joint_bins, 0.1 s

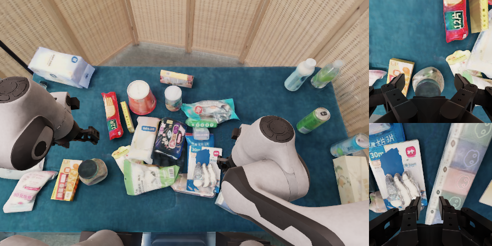R joints 39 -23 -28 -171 -10 145 -14, 282 -160 122, -10 7 -99, -18 -98 -5, 30. L joints -20 -27 40 -163 26 137 -61, 332 340 169, -2 1 -100, 20 -98 -1, 81. Camera 147 2 851, 38 1 -93, 6 -100 2

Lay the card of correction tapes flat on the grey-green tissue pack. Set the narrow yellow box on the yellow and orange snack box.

134 133 129 132 133 130 128 89 123 135 128 133 122 130 127 242
